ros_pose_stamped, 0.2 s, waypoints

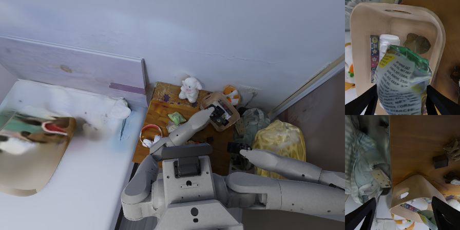R 246 -367 214, 33 -9 -94, 26 96 0, 76. L 494 -311 179, 18 -40 -90, -53 73 -43, 60. Camera 38 54 1375, 38 -2 -92, -10 -100 -2
right_pose: {position: {x: 0.2463, y: -0.3672, z: 0.2136}, orientation: {x: 0.130, y: 0.976, z: -0.023, w: 0.171}}
right_gripper: {position: 0.0760}
left_pose: {position: {x: 0.4938, y: -0.3111, z: 0.1795}, orientation: {x: -0.292, y: 0.929, z: -0.225, w: 0.024}}
left_gripper: {position: 0.0603}

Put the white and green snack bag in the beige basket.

right_pose: {position: {x: 0.2480, y: -0.3683, z: 0.2141}, orientation: {x: 0.127, y: 0.976, z: -0.024, w: 0.174}}
right_gripper: {position: 0.0772}
left_pose: {position: {x: 0.5220, y: -0.3509, z: 0.1830}, orientation: {x: -0.258, y: 0.941, z: -0.220, w: 0.016}}
left_gripper: {position: 0.0545}
